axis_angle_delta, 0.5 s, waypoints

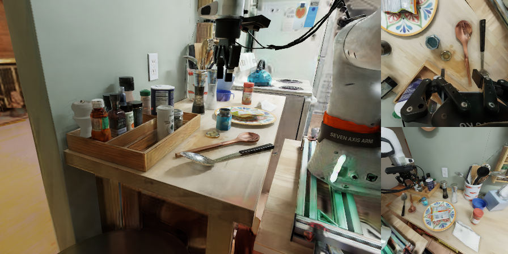R 342 -11 202, -1 1 -100, -69 72 1, 62. Camera 109 649 293, 43 -83 -35, -88 -47 3

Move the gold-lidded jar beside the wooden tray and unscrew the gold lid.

position: -0.1 -0.1 0.2; rotation: -0.37 -0.80 -0.47 0.4; gripper: 6.2
